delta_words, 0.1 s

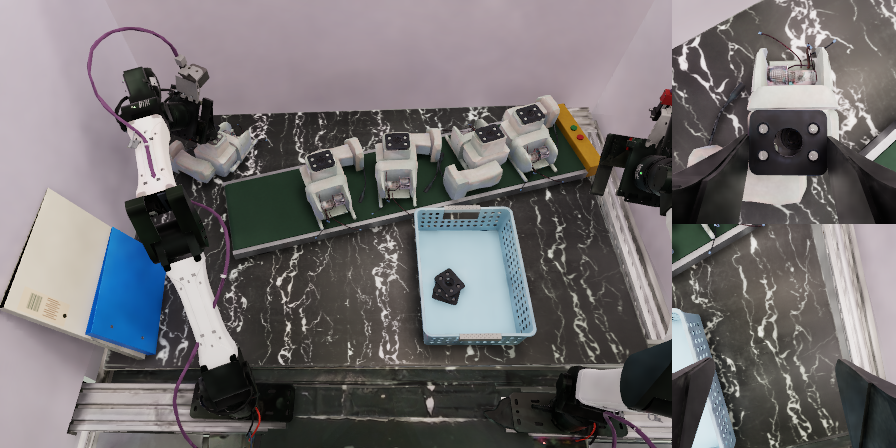R 471 705 491, 19 72 67, 96 0 -28, 89. L -353 821 784, 36 61 70, 88 3 -48, 53. Camera 968, -4 85 52, 100 5 0

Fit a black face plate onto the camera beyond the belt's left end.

R tipaway 0 open 1 L right 5 down 10 away 1 tipnear 1 ccw 1 close 11
